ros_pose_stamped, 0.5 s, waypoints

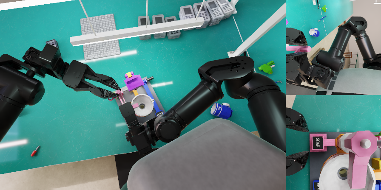R 220 73 77, 18 6 -98, 25 -97 -2, 46. L 339 103 345, -49 -83 -27, -86 51 -1, 13. Camera 168 51 861, 27 -6 -96, -21 -98 0
right_pose: {position: {x: 0.2196, y: 0.0732, z: 0.0774}, orientation: {x: -0.988, y: -0.123, z: -0.094, w: 0.020}}
right_gripper: {position: 0.0459}
left_pose: {position: {x: 0.3393, y: 0.1032, z: 0.3449}, orientation: {x: 0.393, y: -0.695, z: 0.302, w: 0.521}}
left_gripper: {position: 0.0127}

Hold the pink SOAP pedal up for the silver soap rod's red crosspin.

right_pose: {position: {x: 0.2242, y: 0.0722, z: 0.0723}, orientation: {x: -0.988, y: -0.123, z: -0.096, w: 0.017}}
right_gripper: {position: 0.0555}
left_pose: {position: {x: 0.3395, y: 0.1033, z: 0.3449}, orientation: {x: 0.393, y: -0.695, z: 0.302, w: 0.521}}
left_gripper: {position: 0.0000}
